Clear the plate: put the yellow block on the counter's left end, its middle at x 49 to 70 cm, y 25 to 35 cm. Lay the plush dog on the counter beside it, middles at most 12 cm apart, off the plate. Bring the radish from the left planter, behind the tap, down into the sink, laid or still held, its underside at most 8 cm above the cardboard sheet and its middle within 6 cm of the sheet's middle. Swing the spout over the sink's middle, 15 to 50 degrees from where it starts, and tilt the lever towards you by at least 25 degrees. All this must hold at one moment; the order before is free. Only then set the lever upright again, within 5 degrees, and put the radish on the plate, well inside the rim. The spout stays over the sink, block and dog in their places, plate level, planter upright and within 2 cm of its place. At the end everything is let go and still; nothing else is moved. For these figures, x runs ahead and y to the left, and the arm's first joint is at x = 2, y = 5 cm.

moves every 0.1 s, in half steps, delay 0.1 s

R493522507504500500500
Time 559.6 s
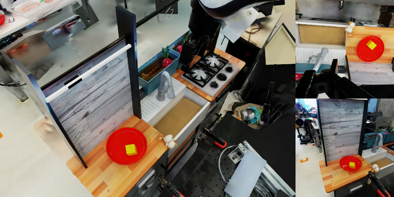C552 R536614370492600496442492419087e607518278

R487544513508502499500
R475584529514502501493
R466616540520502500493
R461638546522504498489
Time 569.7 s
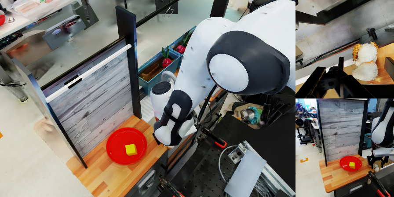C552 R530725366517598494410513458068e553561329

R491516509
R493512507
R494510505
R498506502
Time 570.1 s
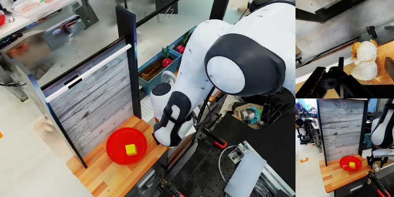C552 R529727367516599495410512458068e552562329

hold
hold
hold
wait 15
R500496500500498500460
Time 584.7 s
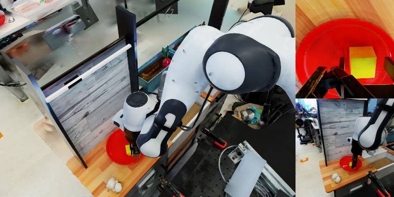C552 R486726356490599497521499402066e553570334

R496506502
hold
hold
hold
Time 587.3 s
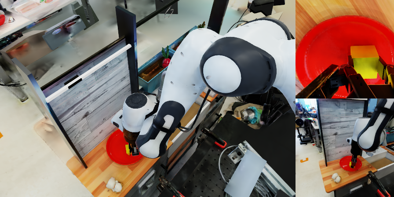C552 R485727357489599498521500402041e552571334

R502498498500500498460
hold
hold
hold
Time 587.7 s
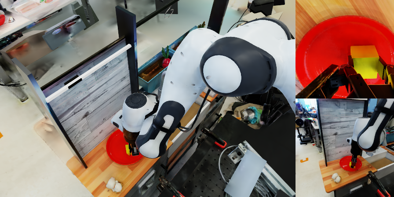C552 R485727357490599498522500402041e552571334

hold
R502480498500510500490
R502460496500518500490
R495434490500532500490
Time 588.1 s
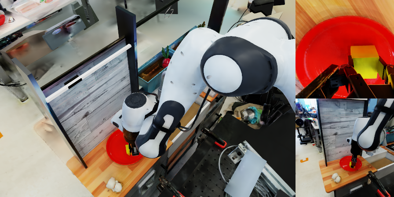C552 R486726357490599498520500402041e552570333

R488414483500542500490
R475418468500548500490
R463430456500552500490
R446456443500554498490
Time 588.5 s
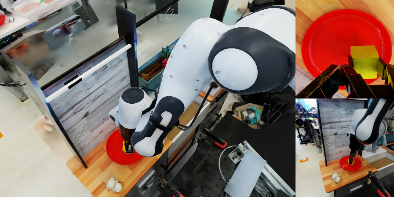C552 R482716354489599499501499400041e551562328

R433478437500554498490
R421496434502554498490
R413504437502554498490
R408516443502552500490
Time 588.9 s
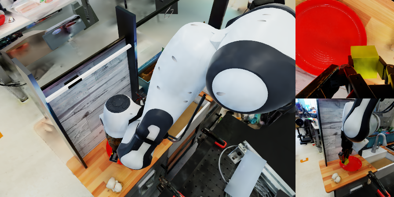C552 R472710343490599501476499403041e545558317

R404526450502552500490
R416554462502542500490
R427582475502534500490
R449598491502524500490
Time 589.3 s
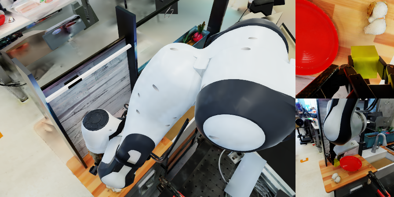C552 R461710332491599504454499411041e538560306

R462602504502516500490
R473588513502510500490
R476570517500506502490
R478556516500506504490
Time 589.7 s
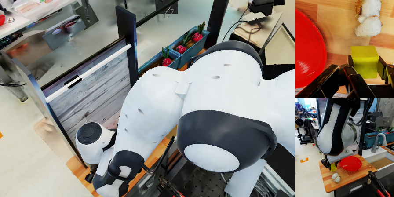C552 R458720329493600505449500414041e533569304

R477550514500504504490
R479540514500504504528
R481534512500504504528
R483530512500504504528
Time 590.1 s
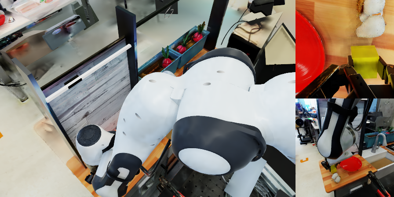C552 R457724330493600505448500414044e531572304

R485528512500504504521
R485528512500504504511
R487528511
R489526509
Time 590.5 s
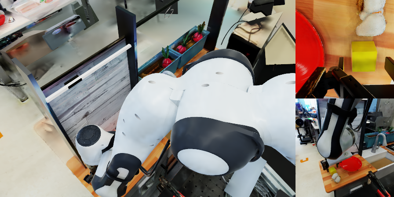C552 R456725330493600505448500414069e531573304

R491520507
R492510505
R494502503
R498496502
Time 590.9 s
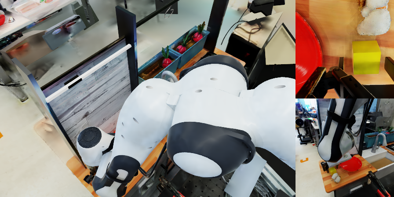C552 R455728331492600505447500415068e530577305

R500494500
R502494498
R504494496
R504494496
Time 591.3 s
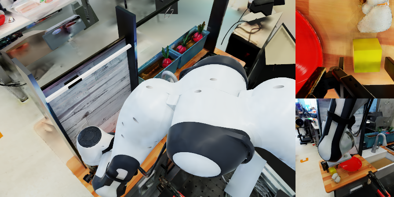C552 R454728331491599505447500415068e530577305

R504494496
R504496496
R504494496
R504496498
R504496498
R504496500
R506496499
R506496499
R506498497
R504498498
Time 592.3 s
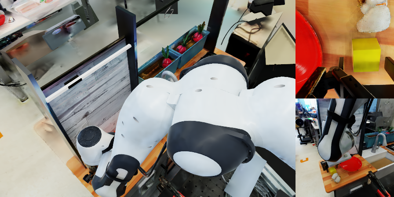C552 R454728331491599505447499415068e530577305

hold
hold
hold
hold
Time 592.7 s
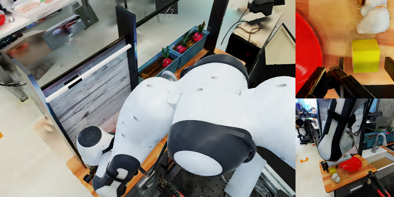C552 R455727331491599505447499415068e531576305

R502478500
R504456498502502498500
R514420503
R527390507501504494500
R553384527503506492500
R577386546503508490500
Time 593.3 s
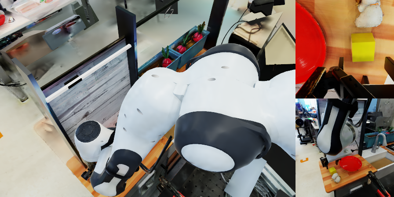C552 R455718332490599506447500415068e533568304

R601402568503510488500
R615418583501508488500
R620428590501506490494
R620432592501504490494
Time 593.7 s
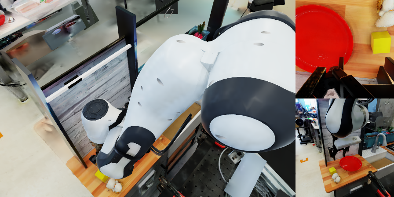C552 R467703342495600507442503419068e541555306

R618432590501504490493
R614430589501504490500
R611428587501502492500
R609428587501502492500
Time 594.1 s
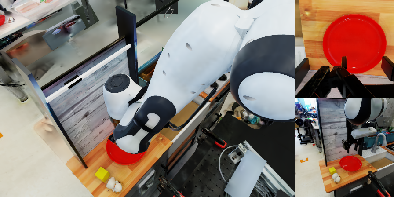C552 R484694357498600508439506421060e551546309

R608428587501502492500
R606428590501504492500
R599432584501502492495
R591436579501502492495
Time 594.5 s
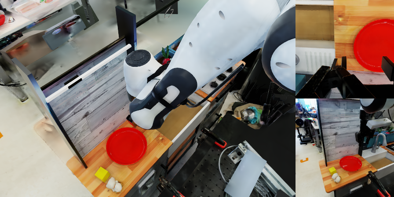C552 R500684372502600509437508423060e561539311

R586440578499502494494
R586442578499502494500
R590444589498502498500
R593448599496500502500
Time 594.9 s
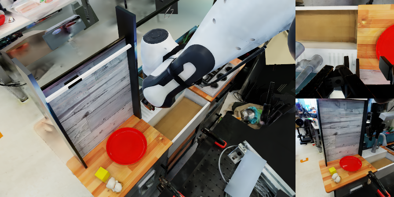C552 R514676384504599510435510425053e569534312

R590456611493500513500
R585464620490500519500
R574478629485498530494
R562490634484496536494
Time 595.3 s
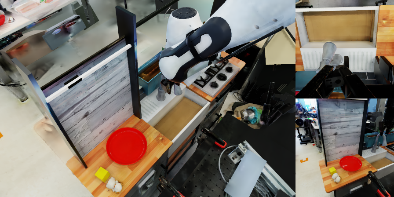C552 R531670399498600507433504426053e577533316

R546506636480496544493
R532522637481494548500
R518538637479494550500
R508548638479494552500
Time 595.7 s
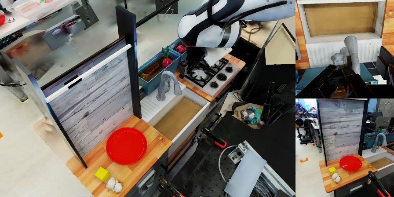C552 R543668416478598498434483426045e586536326

R494566635481494552500
R482580635483494550500
R458604619488494541500
R438624603491496533500
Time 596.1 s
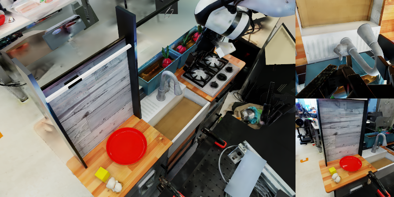C552 R547675430457589488442462428045e594550341

R424626578494496523500
R420620559498496516500
R426602546499498512500
R436588539501498508500
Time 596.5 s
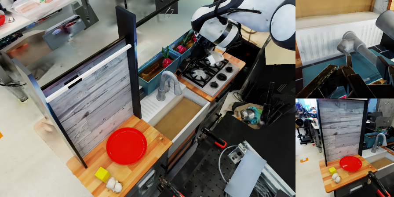C552 R540691437448584484446453429045e595568352

R447574536503500506500
R453566533
R461556530
R467548530
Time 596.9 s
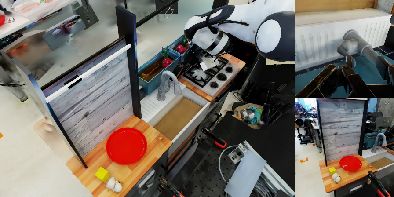C552 R534701438447583482448452429045e592578355

R475536529
R481528528
R485522526
R485520526
